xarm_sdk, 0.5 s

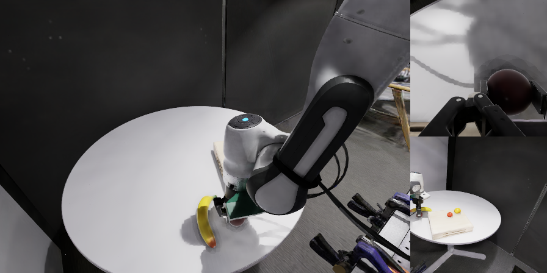R 471 253 27, 0 0 -100, 43 90 0, 53. Camera 220 526 585, 68 -46 -57, -59 -81 -4
arm.set_servo_cartesian([471.1, 252.9, 26.8, 179.9, -0.1, 154.7])
arm.set_gripper_position(511)

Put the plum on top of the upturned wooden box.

arm.set_servo_cartesian([472.8, 249.1, 91.1, 179.8, 0.0, 154.7])
arm.set_gripper_position(128)
